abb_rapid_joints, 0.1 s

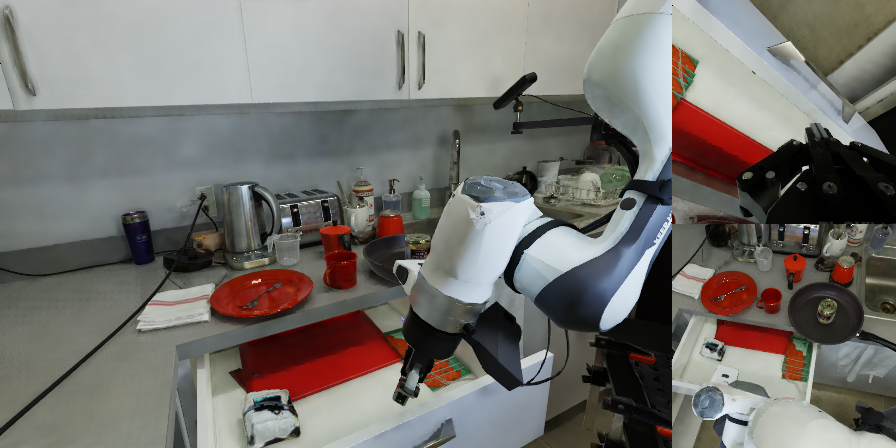R joints 53 20 -20 -132 -21 166 49, 501 319 183, 34 0 -94, -11 99 -4, 1. Camera 355 708 568, 51 -82 -26, -86 -51 -7
MoveAbsJ [53.4,19.8,-20.2,-132.0,-20.7,165.8,48.8], vmax, fine, tool0;
g_MoveTo 1.3;

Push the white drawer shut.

MoveAbsJ [63.3,23.6,-22.3,-130.9,-18.7,161.0,72.8], vmax, fine, tool0;
g_MoveTo 0.5;
